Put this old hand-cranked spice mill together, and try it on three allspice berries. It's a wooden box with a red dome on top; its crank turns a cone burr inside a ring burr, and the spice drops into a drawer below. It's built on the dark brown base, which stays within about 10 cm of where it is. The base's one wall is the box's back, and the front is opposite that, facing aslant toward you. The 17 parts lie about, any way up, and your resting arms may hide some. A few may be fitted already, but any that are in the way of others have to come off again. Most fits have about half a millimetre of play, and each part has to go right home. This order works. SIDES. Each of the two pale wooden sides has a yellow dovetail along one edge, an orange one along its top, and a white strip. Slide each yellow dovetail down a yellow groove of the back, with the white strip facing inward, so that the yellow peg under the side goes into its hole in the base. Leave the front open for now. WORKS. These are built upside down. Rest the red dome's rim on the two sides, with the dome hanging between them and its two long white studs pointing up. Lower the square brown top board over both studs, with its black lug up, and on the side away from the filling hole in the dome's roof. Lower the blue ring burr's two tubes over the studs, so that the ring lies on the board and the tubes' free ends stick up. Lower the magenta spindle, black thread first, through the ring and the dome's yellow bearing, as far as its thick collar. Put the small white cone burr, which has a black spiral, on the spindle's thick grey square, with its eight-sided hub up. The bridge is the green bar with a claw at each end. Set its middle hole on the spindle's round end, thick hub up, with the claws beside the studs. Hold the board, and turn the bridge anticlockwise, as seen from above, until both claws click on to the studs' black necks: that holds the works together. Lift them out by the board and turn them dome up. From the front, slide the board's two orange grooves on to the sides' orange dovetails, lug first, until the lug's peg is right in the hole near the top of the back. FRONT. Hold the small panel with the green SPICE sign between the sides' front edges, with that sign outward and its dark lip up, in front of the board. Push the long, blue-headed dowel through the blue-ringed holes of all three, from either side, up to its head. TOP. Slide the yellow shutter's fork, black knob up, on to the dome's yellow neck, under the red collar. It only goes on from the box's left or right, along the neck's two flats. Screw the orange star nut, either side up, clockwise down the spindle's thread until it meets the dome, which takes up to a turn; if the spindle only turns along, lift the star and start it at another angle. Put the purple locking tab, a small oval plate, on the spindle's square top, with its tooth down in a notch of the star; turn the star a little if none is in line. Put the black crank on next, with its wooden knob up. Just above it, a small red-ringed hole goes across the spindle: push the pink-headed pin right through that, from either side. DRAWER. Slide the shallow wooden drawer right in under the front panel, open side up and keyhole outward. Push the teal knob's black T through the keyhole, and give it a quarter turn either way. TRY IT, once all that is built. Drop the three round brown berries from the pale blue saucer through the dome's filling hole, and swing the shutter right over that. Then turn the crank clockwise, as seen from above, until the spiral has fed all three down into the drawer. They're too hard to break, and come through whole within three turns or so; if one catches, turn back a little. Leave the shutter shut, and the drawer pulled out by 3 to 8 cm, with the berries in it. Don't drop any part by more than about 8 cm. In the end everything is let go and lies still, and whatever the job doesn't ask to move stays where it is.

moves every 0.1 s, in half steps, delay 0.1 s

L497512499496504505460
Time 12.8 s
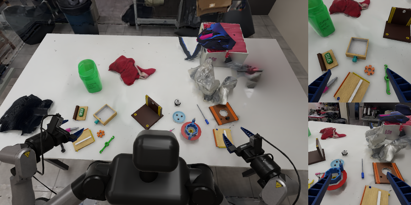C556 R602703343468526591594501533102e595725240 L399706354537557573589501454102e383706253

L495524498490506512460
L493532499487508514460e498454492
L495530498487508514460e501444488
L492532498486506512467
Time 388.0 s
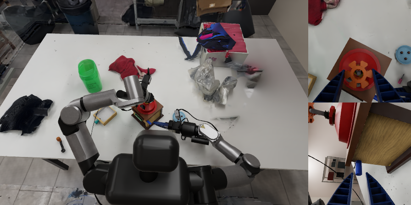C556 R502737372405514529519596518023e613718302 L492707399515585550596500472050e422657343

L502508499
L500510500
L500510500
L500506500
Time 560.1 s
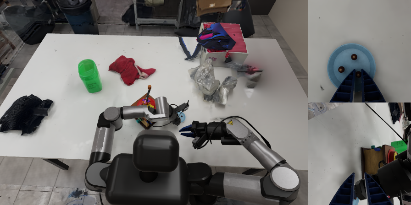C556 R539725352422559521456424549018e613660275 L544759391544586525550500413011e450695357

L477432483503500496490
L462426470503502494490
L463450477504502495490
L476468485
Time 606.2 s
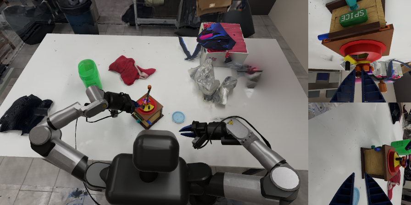C556 R539725352422559521456424549018e613660275 L482713390560572534451499587011e388672326

L506506503
L506508503
L506508503
L506508503
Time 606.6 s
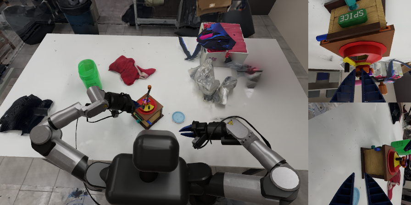C556 R539725352422559521456424549018e613660275 L482715391560572534451499587011e388673326

L506506503501500497490
L505506504
L504508503
L505508502
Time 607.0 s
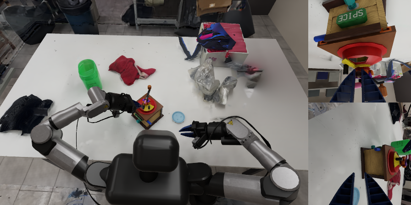C556 R539725352422559521456424549018e613660275 L483716392561571535451499587011e389673327

L507508501499502498490
L507508501
L505504502
hold
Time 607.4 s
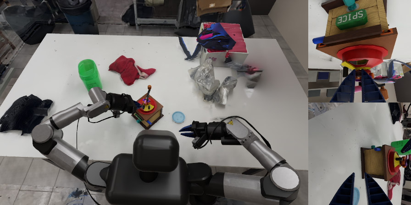C556 R539725352422559521456424549018e613660275 L483718392561571534452499588011e389674327

hold
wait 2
L503502501
L503506501
L503508501
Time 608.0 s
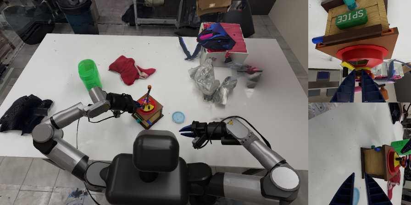C556 R539725352422559521456424549018e613660275 L484718392562571534452500588011e389674328

L503510501
L504510500
L504510500
L504508500
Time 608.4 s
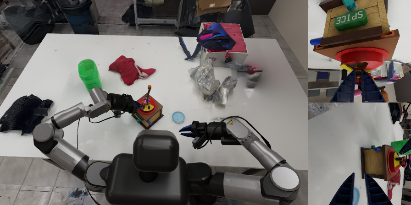C556 R539725352422559521456424549018e613660275 L485719393562571534452500588011e389674328

L504510500
L504510500
L504510498
L504504498
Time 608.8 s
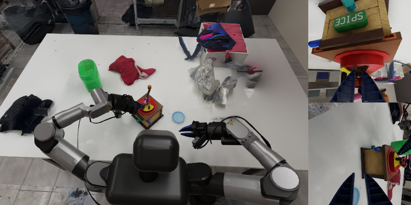C556 R539725352422559521456424549018e613660275 L485721393562571534452500588011e390675329

hold
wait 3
L502502499500500500514
L502502499500500500509
L500500500500500500506
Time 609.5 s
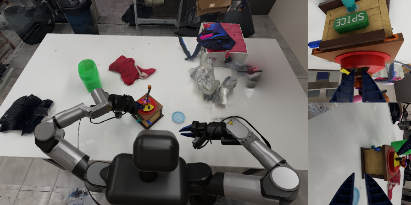C556 R539725352422559521456424549018e613660275 L486721393562571534452500588016e390675329

hold
hold
hold
hold
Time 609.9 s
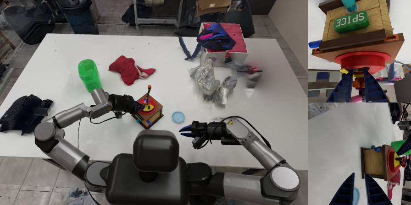C556 R539725352422559521456424549018e613660275 L486722393562571534452500588019e390675329

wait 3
L494490494498496501500
L489478488499490503500
L497478486497480504500
L509482486497474506500
